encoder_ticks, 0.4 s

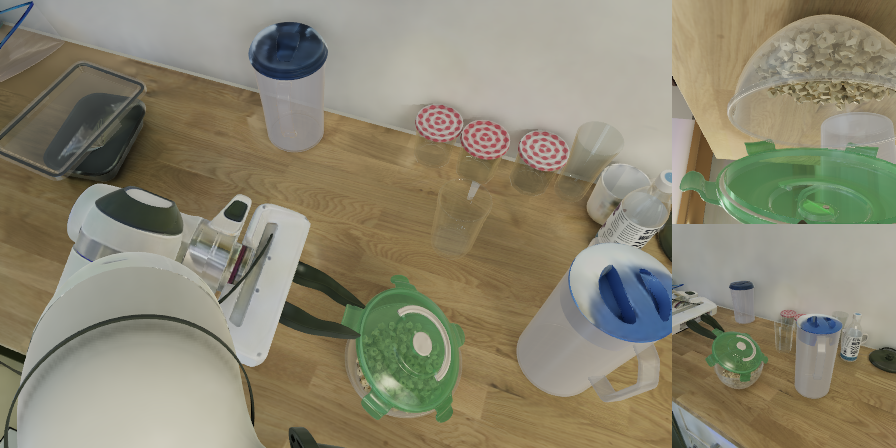R joints 4 6 41 -126 -52 75 9, 399 91 178, 9 -94 -33, 99 10 -1, 33. Camera 144 13 806, 51 19 -84, 35 -94 0
2094,2115,2510,612,1453,2898,2155,33

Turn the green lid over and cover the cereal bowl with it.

2196,2371,2473,702,1357,2706,2317,0
